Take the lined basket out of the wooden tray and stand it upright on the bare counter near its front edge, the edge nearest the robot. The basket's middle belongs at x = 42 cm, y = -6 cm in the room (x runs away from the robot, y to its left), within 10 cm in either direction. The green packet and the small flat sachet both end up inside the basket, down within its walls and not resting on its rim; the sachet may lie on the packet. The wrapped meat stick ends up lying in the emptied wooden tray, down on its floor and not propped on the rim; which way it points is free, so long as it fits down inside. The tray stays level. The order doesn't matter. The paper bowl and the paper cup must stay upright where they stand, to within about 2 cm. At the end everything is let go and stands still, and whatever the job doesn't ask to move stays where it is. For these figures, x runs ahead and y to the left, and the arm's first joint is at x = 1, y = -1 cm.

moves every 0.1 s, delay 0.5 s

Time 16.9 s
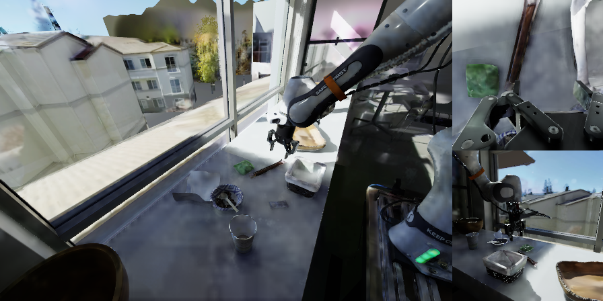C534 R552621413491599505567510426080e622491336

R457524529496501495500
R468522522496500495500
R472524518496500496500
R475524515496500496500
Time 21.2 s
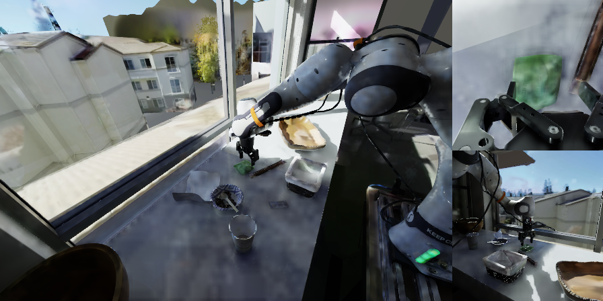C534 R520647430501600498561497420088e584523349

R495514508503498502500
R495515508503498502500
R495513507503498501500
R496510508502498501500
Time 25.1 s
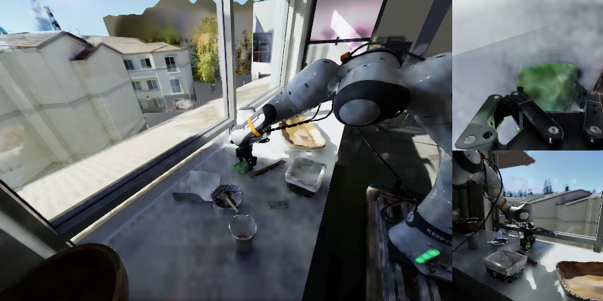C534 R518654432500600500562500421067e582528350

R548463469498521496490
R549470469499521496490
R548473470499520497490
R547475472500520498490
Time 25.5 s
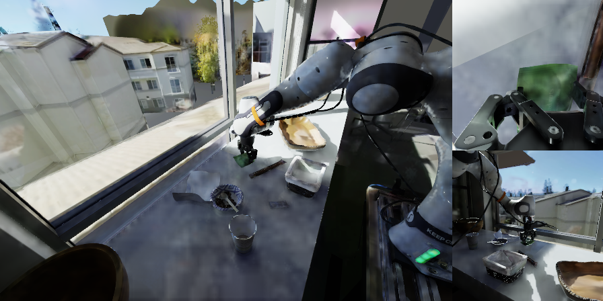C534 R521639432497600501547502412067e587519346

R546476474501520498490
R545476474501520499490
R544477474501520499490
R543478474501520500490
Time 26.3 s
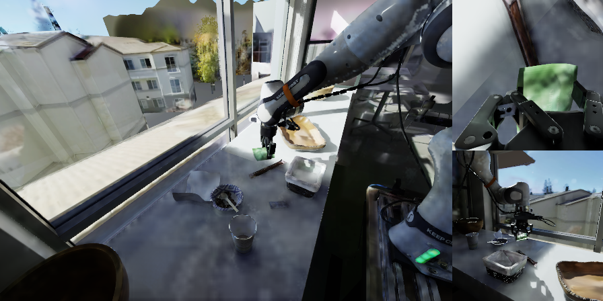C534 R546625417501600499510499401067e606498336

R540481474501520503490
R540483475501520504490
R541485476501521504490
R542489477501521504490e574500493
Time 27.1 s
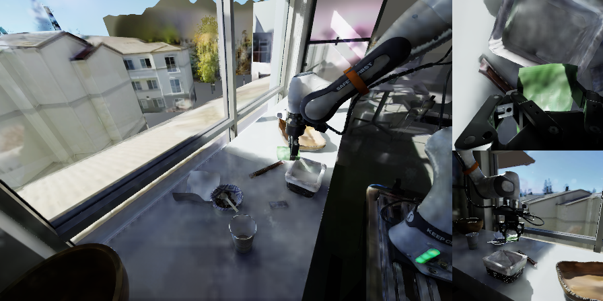C534 R571618403503600499473500404067e643488336

R523509496503513499490
R519508500503511499490
R514508504503510499490
R510507506503509499490
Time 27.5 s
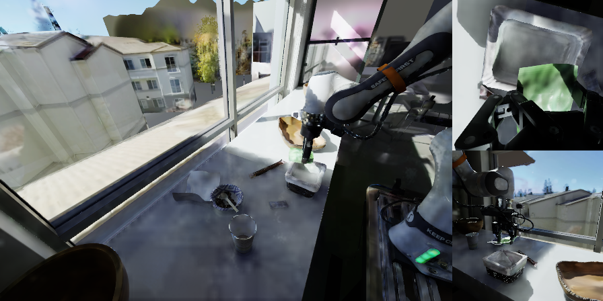C534 R580618396499600497459497409067e658488334

R508507508503508499490
R507508510503508498490
R507509511503508498490
R508510512503508497490
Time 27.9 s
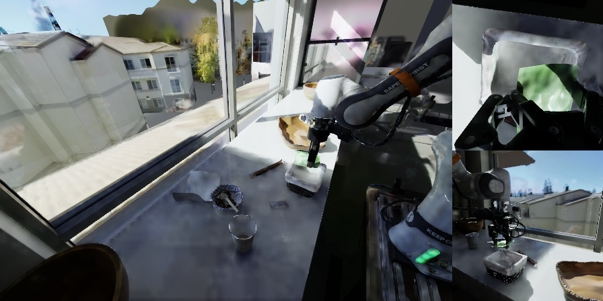C534 R585621392499600497451497413067e662488332

R508511513503507497490
R508509514503506497490
R507507514503505497490
R507504515503505497490
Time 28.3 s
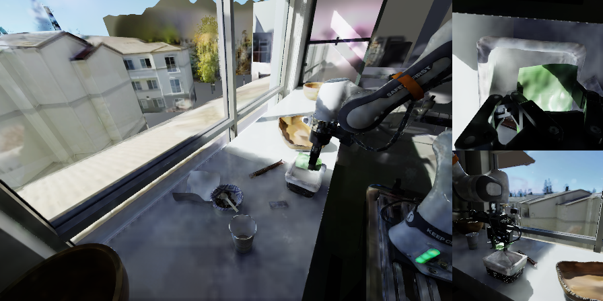C534 R586623390497600497447496415067e662488332

R507503515503504497490
R507502515503504497490
R506502515503504497490
R505502513502503497490
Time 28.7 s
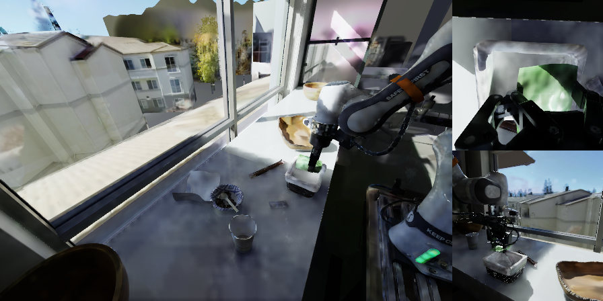C534 R586625390498600497445496417067e661488332

R503501511502502498490
R501499509
R500499505
R499499502
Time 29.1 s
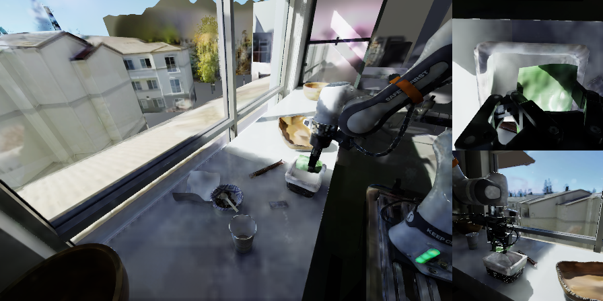C534 R587626391498600498443497418067e660488332

hold
R499499498
R499499498
R499499498
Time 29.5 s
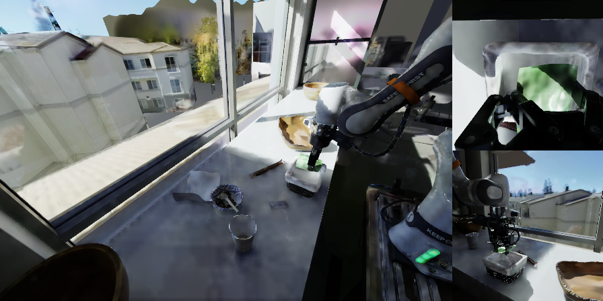C534 R588626394500600500441500419067e658488333

R499499498
R499499498
R500499498
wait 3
R501510501
R503521503
R502534503
R502543502
R502538501499498499490
R503536503
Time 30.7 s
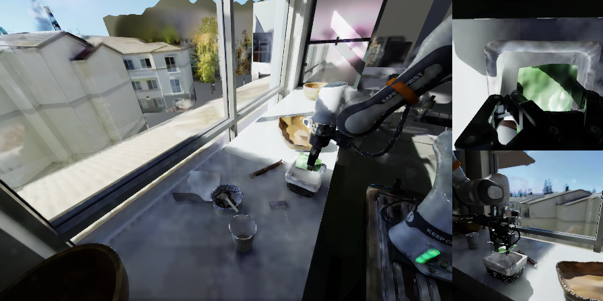C534 R588626394500600500441500419067e657488334

R502533505
R503530505
R504524506
R505521507502499498490
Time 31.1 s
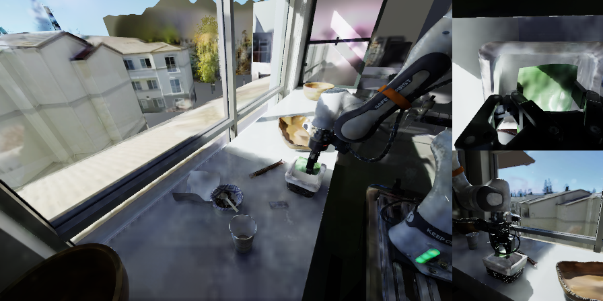C534 R588634394498600499441498419067e649488336

R505518507
R503516507
R502515506
R502512506
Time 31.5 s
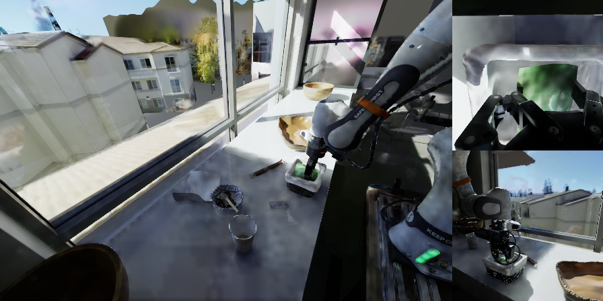C534 R587642393499600498442497419067e637488337

R503512507
R503512507
R504512507
R504510507502500499514
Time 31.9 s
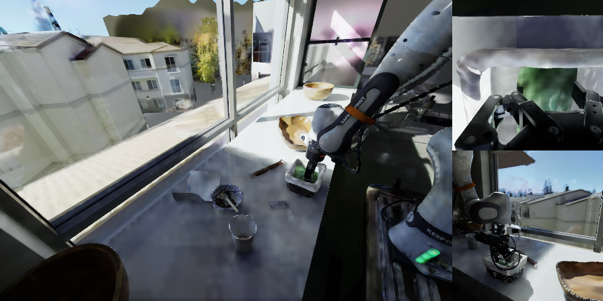C534 R588645393499600498442497419067e629490337

R504508507502500499512
R504506507502500499512
R503504506501500500507
R503504506
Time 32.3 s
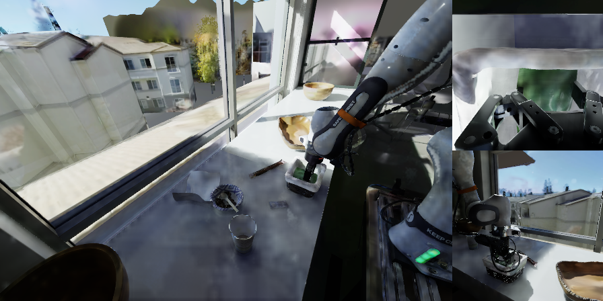C534 R587648393499600498442498419067e624491336

R503504505
R503504505
R503503503
R501502502
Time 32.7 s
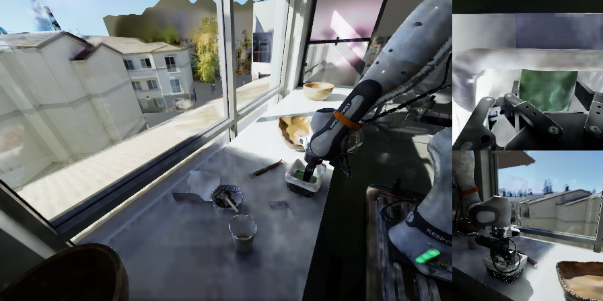C534 R588649393500600499442499419079e622491336

hold
hold
hold
hold
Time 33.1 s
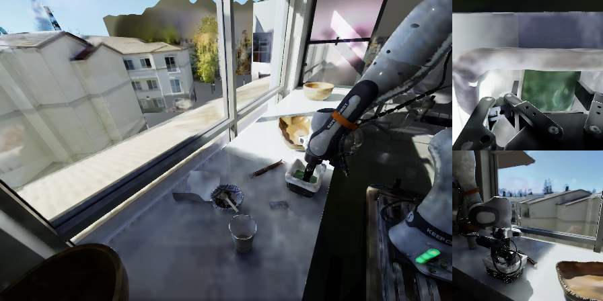C534 R588649395500600499442499419079e621492337

hold
hold
R500487499
R500475499
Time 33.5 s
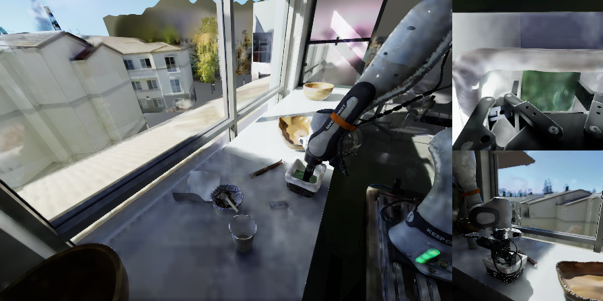C534 R589650395500600499442500419079e620492337

R499457497
R497443490498501502500
R489442479496496504500e614490501
R483443475496492505500
R476453471496488504494
R473463468497486502494
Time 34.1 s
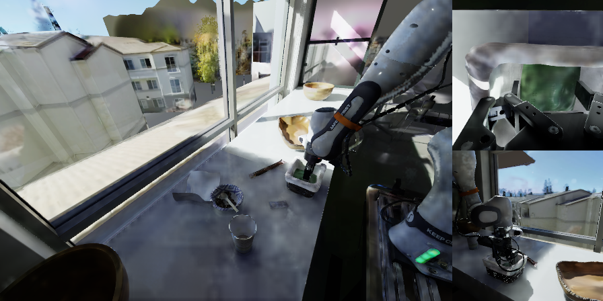C534 R589646398504600503444505417079e627491337

R472473467499484500492
R472479467500483498500
R472483468500482497495
R473484469500481497500
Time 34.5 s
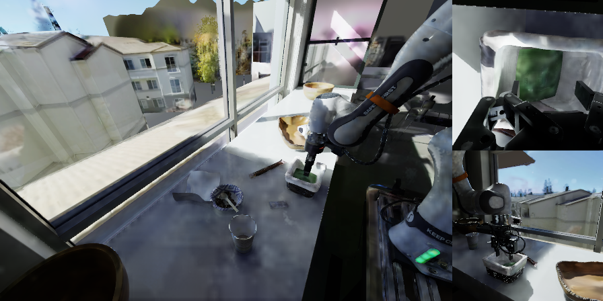C534 R584632394500600501450501413078e647488337

R473485470500481497495
R472486470499482497500
R472489470499482497494
R471492469498482497500
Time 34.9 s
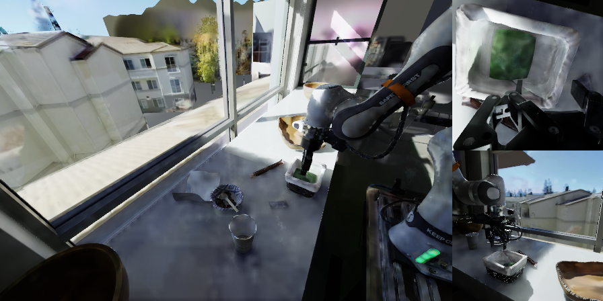C534 R574625385497600500464499407070e655488336

R471500470499482497494
R471508471499483496500
R474520475500483496495
R476529480501483496500
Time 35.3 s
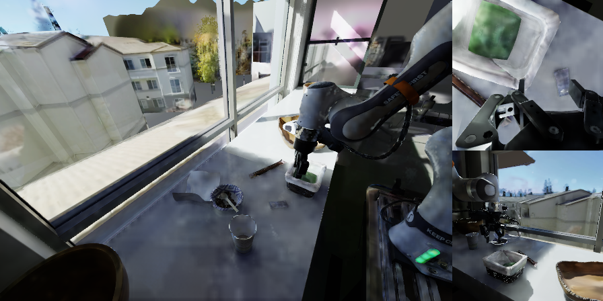C534 R563621377497600501482501402065e653488336

R484526490502488497500
R490529497502489497500
R493528501502490497500
R495527502501490498500
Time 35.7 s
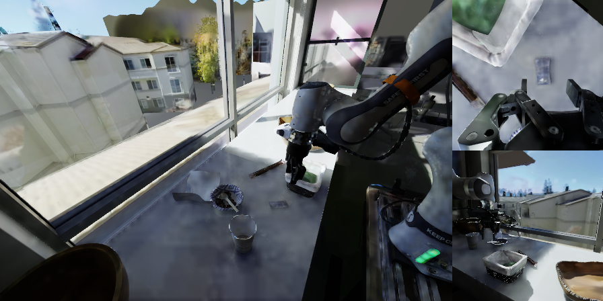C534 R554621368497600498500498400058e647488336

R496522502502492498500
R497519502502493498500
R498516502502494499500
R498514502501495499500
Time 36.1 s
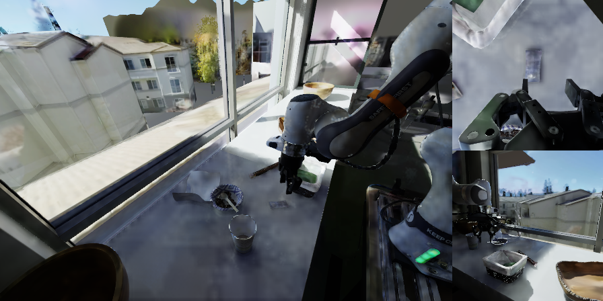C534 R549628363499600498513499401056e635488333

R499513502501495499500
R499512501501496499500
R499512501501496499500
R499511499501496499500
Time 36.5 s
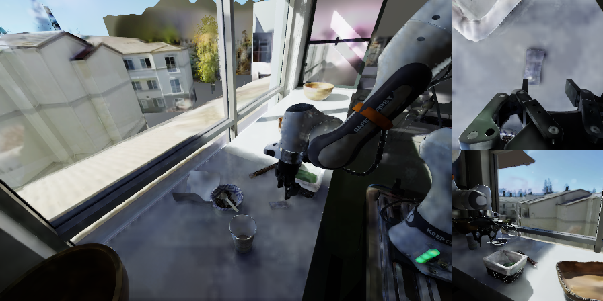C534 R548634363500600499521499402056e627489330

R498508499501497499500
R498505499
R498503499
R499502499
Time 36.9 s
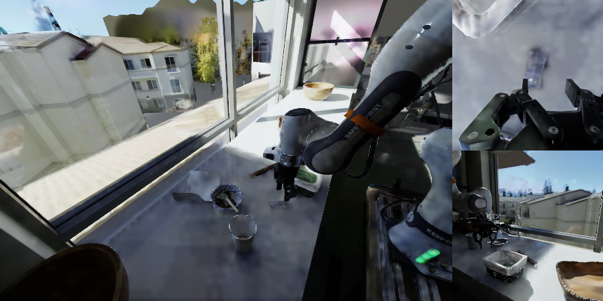C534 R548637364500600499524499403056e622490328

hold
hold
hold
hold
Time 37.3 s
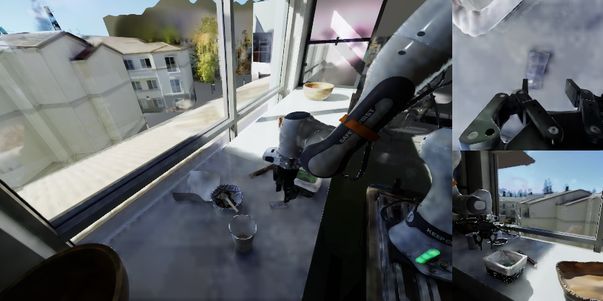C534 R548639364500600499527499404056e620490327

hold
hold
hold
hold
hold
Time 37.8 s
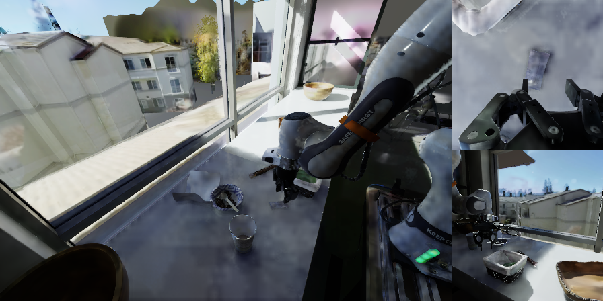C534 R548639364500600500527499404056e619490326

R499505505500506500500
R498511509500512500500
R498520510500516500500
R499525510501516499500
R500524508501512499500
R500523505502507498500
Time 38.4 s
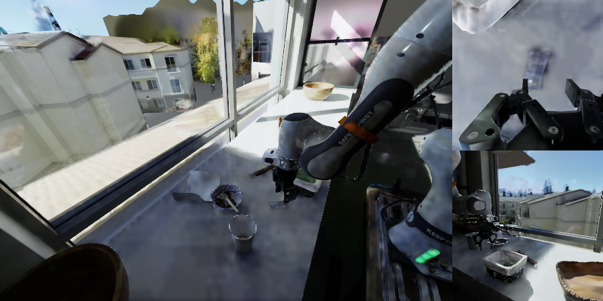C534 R548640364500600499526499403056e618491325

R499520503501503499500
R499517502
R499514501
R499511501
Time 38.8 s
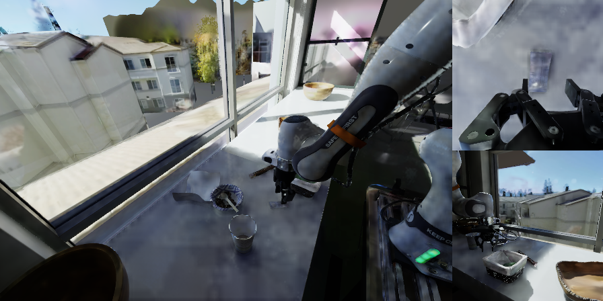C534 R548645366499600499510499400056e612493323

R499510501
R499510500
R499510500
R499508500
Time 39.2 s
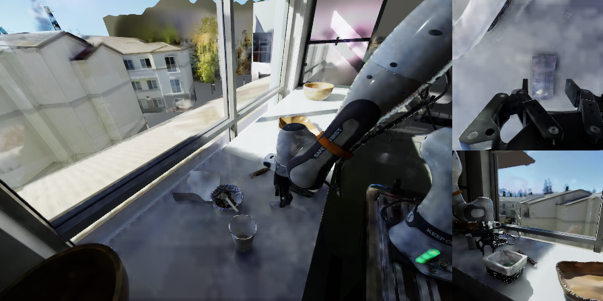C534 R548650366500600500507500400056e606496322

R499505500
R499503500
R499502499
R499501499
